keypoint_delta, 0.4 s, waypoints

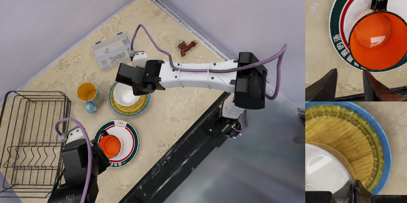R -61 676 217, -24 91 35, 96 16 23, 5. L -194 617 -57, -24 91 34, 84 2 55, 33. Camera 767, -1 97 24, 100 1 0

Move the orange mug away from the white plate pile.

R496480500493496505483496503 L500500501496500499504500505
